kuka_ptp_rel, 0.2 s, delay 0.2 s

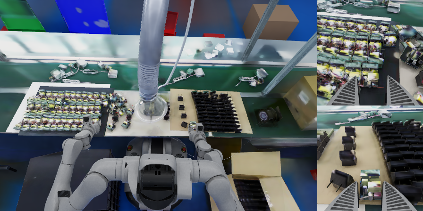R joints -125 -27 9 -150 49 -54 -32, 421 -257 27, 77 0 -64, 0 -100 0, 49. L joints 126 38 -38 -138 -78 57 35, 428 441 58, 70 13 -70, 19 -98 0, 57. Camera -191 9 1245, 54 -1 -84, 1 -100 2

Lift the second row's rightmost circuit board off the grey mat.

R: PTP_REL {A1 -0.11, A2 1.50, A3 2.85, A4 -3.64, A5 3.44, A6 -3.90, A7 -1.81}
R: GRIP(60.3)
L: PTP_REL {A1 -0.12, A2 0.15, A3 0.81, A4 0.70, A5 0.95, A6 -0.72, A7 -0.59}
L: GRIP(56.5)
